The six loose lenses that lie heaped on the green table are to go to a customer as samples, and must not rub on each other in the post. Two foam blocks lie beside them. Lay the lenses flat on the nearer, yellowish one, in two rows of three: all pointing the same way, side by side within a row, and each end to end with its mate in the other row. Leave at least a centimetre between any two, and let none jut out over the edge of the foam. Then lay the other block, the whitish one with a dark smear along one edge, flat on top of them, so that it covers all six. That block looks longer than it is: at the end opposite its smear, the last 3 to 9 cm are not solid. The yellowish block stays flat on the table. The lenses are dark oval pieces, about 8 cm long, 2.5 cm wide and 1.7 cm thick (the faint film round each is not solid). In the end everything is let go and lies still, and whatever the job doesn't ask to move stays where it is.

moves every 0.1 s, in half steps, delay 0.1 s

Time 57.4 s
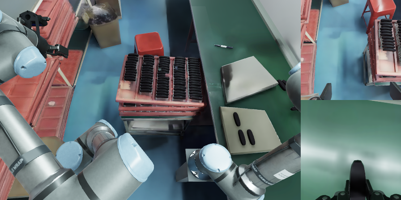C561 R712723362500600500527500404026 L398637381501589545600499499088

R344442466500418500490
R319470460500416500490
R303486457500418500490
R297496454500418500490
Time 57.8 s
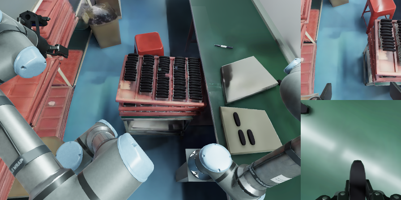C561 R693715359500600500558500418026 L398637381501589545600499499088

R293500454500418500490
R291504454500418500490
R291504454500418500490
R291506454500418500490
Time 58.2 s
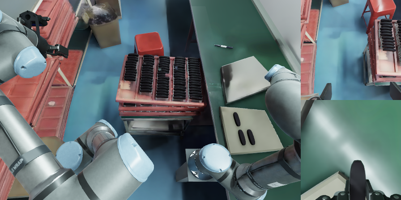C561 R668715354500600500582500443026 L398637381501589545600499499088

R291506454500418500490
R301518455500418500490
R311530456498418500490
R360552466498426500490
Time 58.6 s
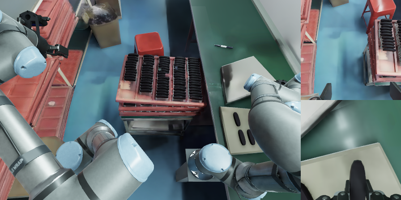C561 R646715350500600501595500470026 L398637381501589545600499499088

R406570476498436500490
R447570483500454500490
R473564490500470500490
R487548493500482502490
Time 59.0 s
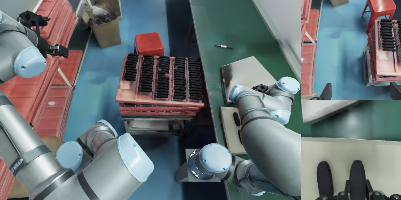C561 R633723346500600500600500498026 L398637381501589545600499499088

R492536495500492502490
R494524497
R496516498
R498510496
